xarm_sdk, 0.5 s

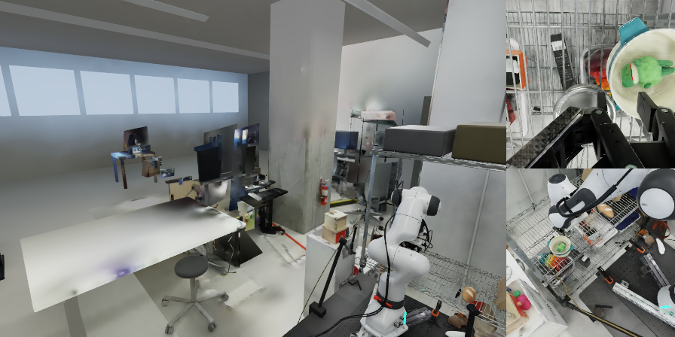R 626 160 90, -1 5 -100, -10 99 5, 32. Camera -1171 -425 1085, 59 77 -24, 79 -61 0
arm.set_servo_cartesian([626.3, 159.6, 90.0, 176.9, -0.5, -174.3])
arm.set_gripper_position(320)

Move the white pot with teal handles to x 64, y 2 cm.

arm.set_servo_cartesian([622.3, 159.7, 31.3, 176.9, -0.4, -174.1])
arm.set_gripper_position(325)
